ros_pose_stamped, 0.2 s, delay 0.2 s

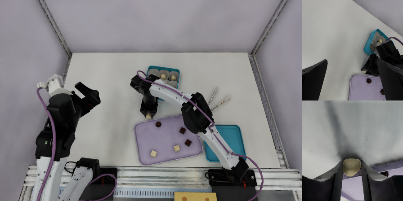R 305 65 14, 5 -1 -100, -18 -98 0, 29. L 231 290 311, 92 10 -37, 27 -85 46, 86. Camera -160 18 965, 50 3 -86, 2 -100 -3
right_pose: {position: {x: 0.3051, y: 0.0654, z: 0.0136}, orientation: {x: 0.996, y: -0.088, z: 0.023, w: 0.002}}
right_gripper: {position: 0.0288}
left_pose: {position: {x: 0.2313, y: 0.2897, z: 0.3113}, orientation: {x: 0.789, y: 0.252, z: 0.549, w: 0.114}}
left_gripper: {position: 0.0860}

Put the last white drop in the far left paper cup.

right_pose: {position: {x: 0.3079, y: 0.0641, z: 0.0566}, orientation: {x: 0.995, y: -0.088, z: 0.042, w: -0.018}}
right_gripper: {position: 0.0045}
left_pose: {position: {x: 0.2313, y: 0.2897, z: 0.3116}, orientation: {x: 0.789, y: 0.252, z: 0.549, w: 0.114}}
